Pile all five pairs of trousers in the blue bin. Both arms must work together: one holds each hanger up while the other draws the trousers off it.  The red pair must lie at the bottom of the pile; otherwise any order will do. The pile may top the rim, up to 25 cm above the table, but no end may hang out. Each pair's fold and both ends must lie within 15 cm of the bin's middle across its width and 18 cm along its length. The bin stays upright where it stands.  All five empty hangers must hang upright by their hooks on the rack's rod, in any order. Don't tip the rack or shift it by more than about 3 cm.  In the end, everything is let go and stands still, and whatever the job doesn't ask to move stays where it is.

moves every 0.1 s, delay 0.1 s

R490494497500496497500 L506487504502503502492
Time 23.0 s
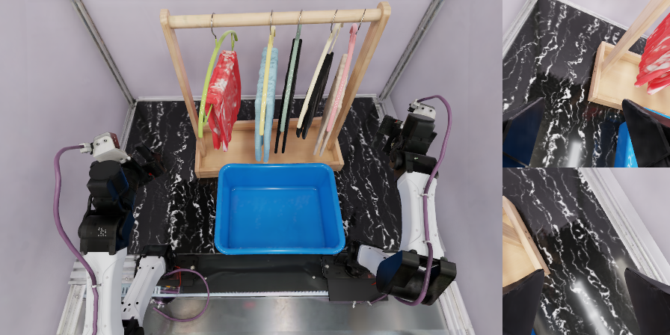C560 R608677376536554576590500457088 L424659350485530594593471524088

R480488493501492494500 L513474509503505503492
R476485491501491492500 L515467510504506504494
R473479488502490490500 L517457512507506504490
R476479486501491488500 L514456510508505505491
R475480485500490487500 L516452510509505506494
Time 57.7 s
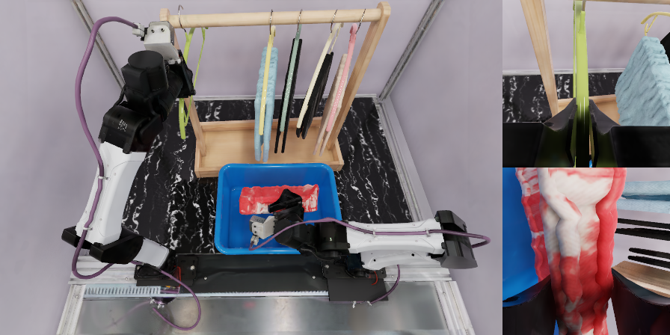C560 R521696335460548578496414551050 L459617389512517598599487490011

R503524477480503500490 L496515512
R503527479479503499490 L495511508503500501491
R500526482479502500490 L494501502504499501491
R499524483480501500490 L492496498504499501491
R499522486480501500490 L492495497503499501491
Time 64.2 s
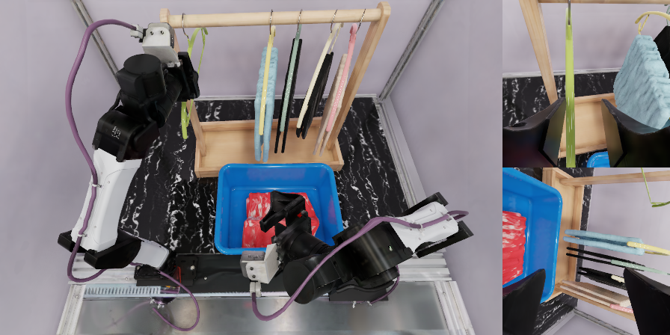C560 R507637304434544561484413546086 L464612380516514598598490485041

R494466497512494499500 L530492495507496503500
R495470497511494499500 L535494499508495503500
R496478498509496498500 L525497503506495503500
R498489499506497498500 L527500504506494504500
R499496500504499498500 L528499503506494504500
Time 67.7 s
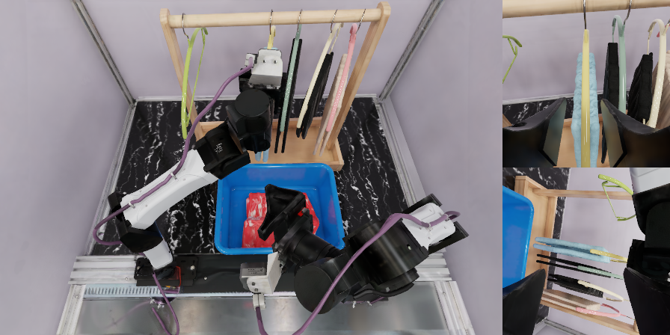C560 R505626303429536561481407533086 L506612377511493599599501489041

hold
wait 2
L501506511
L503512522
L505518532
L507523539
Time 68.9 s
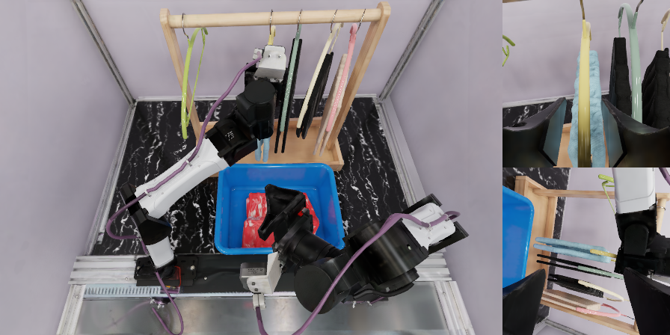C560 R505626303429536561481408533086 L508621391511495599599505489041

L503503510501502496500
L502502507501501496460
L501501506501501496460
L500501506501500496474
L500501506501500497491
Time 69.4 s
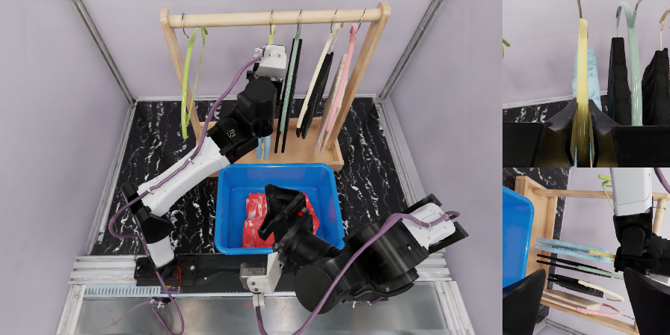C560 R505626303429536561481408533086 L508621392512495599599504488011

L500501506501500497490
L500501506501500498490
L499494503
L498488500
L497482495
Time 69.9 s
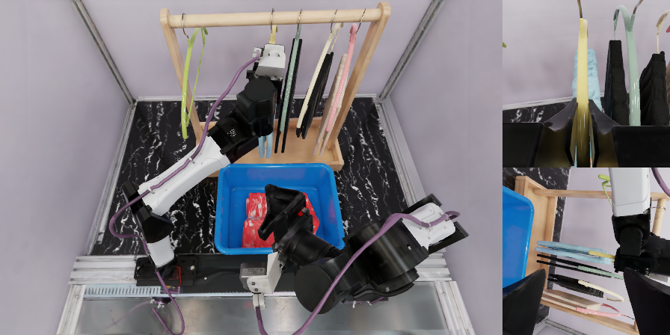C560 R505626303429536561481408533086 L509621393513494599599502488011

L496476490
L494478489
L493480489
L494480490502499497490
L494480490502499497490
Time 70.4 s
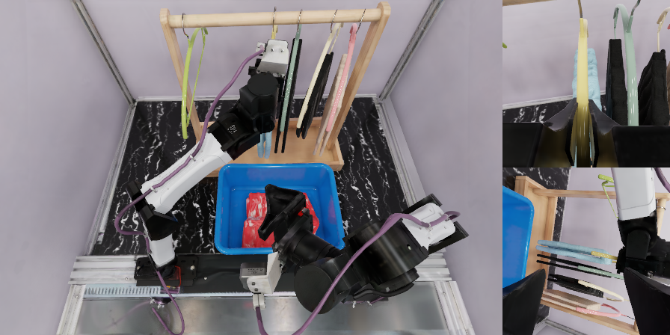C560 R505626303429536561481408533086 L509620393513497599599505488011

L494480490502499496490
L495480490503499496490
L495481491503500496490
L494482493503499496490
L495483494503500496490
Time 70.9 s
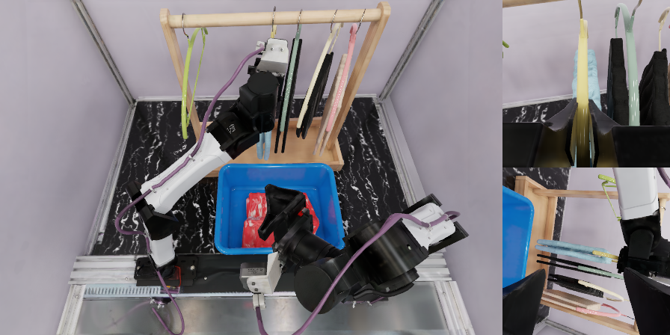C560 R505626303429536561481408533086 L509619393512497599599505488011

L496485494503500496490
L497488496503500497490
L497489497503500497490
L498489497503501497490
L498490497503501497490
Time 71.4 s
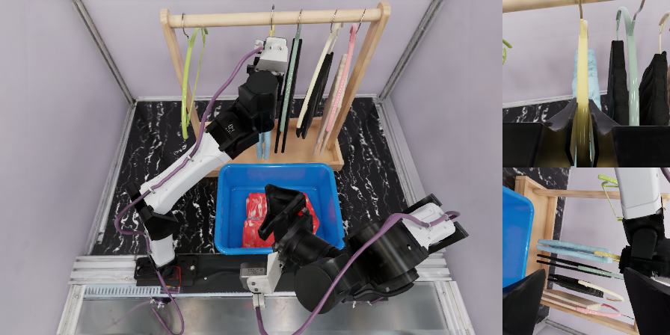C560 R505626303429536561481408533086 L508618392511497599599504489011

L498490498502501497490
L497491498502500497490
L496491498502500497490
L496491498502500497490
L496492498502500497490
L496492499502500498490
L497493499
L497494499
L498496500
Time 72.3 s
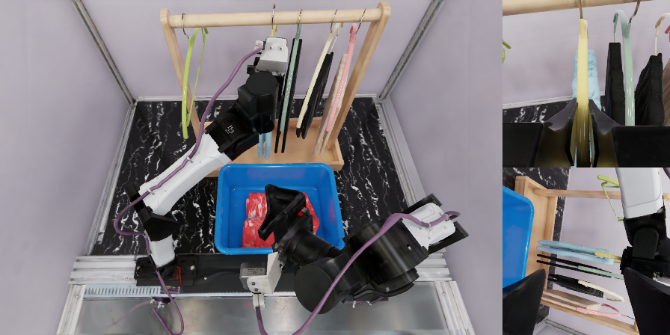C560 R505626303429536561481408533086 L509617391512496599599503488011

L498496501
L498497501
L499497501
L499497501
L499497502
L499497502
L499497501
L499497501
L499497501
L499497501
L499497501
R491507509498502499500 L498492494
R483513518496503498500 L497488487
R477518523495504498500 L496484481
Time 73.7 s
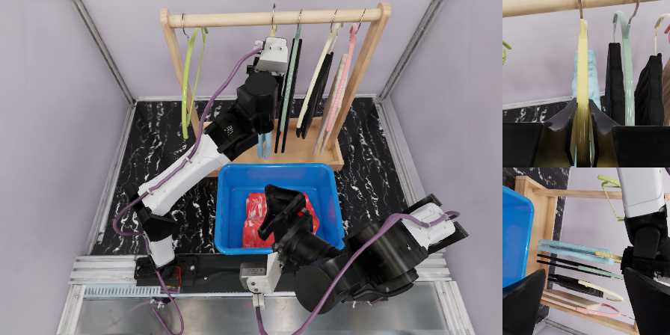C560 R505628304431537562481408534086 L509617391512496599599504488011

R473519522494502499500 L496480477
R476513509495498501500 L494482473
R480507501496496502500 L495489471
R485501497497496502500 L501507464497501503490
R489499498498497502500 L503513459497501504490
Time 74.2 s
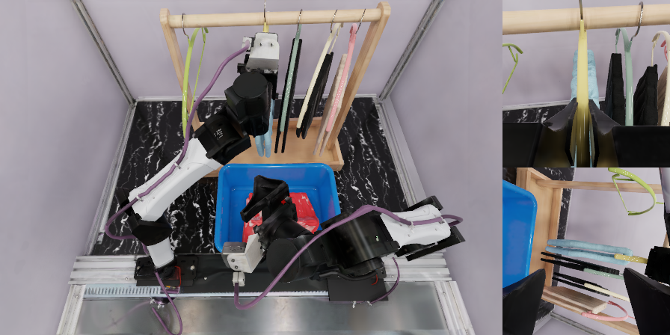C560 R500633311435541564480409537086 L504608383510492599600499490011

R491499498498497502500 L491515463496505505490
R491499498498497502500 L480518472495509508490
R493499499498498502500 L480521485495509509490
R495500500 L479520489494515509490
R497500500 L481520491494519509490
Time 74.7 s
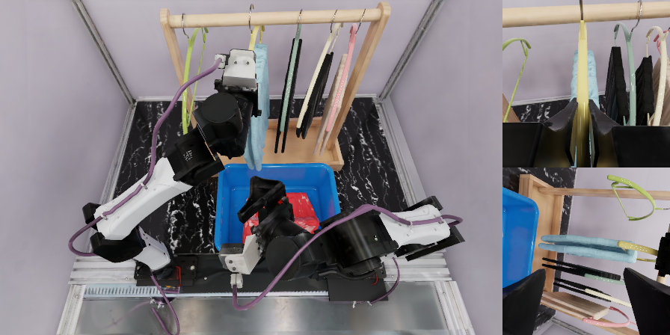C560 R498632310433541562481410539086 L492606370519491598598499481011

L491521495494518509490
L490518489494521508490
L492516485494525507490
R502499501 L502518490494521506490
R502499500 L502517483494522505490
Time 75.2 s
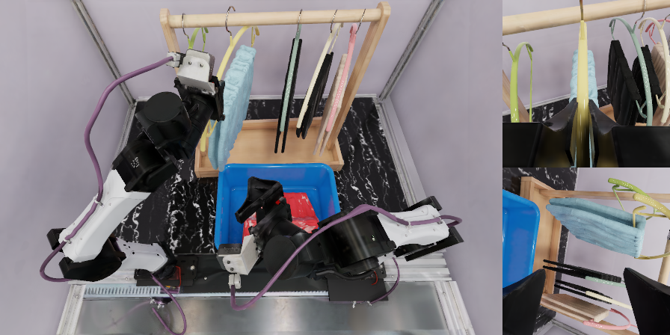C560 R497633310432541561481410539086 L478603366534491594594502466011

L504517478494523505490
R502499501 L504519481493523506490
R502499501 L501521477492521506490
L502524473491520506490
L503527473490519507490
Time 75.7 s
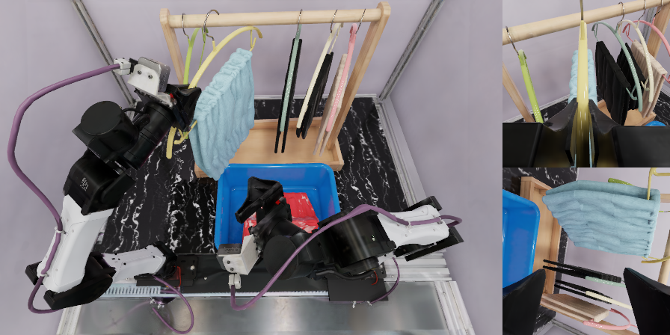C560 R497633310432541561481410539086 L468598354551486585586503449011

L503533472488517508490
L504539473486516509490
L507542476484515510490
L506543477483513509490
L506543478482512509490
